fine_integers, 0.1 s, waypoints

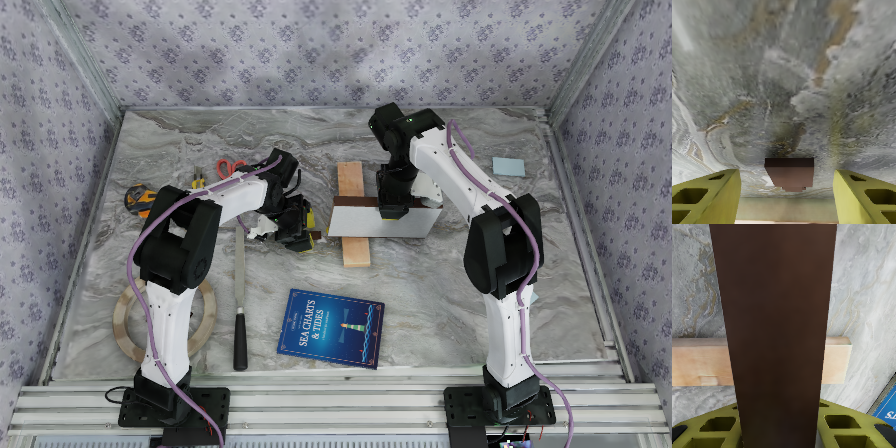R 373 -104 127, -1 13 -99, -100 -4 1, 22. L 371 61 13, -1 -48 -88, 100 0 -2, 45. Camera -144 3 971, 49 0 -87, 0 -100 0
37277,-10401,12739,-22060,21128,1451,2198,37133,6072,1345,19379,19550,-5104,4489

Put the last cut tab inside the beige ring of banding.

37375,-10259,12248,-22080,21052,1428,0,37228,7335,3024,19486,19598,-4930,16
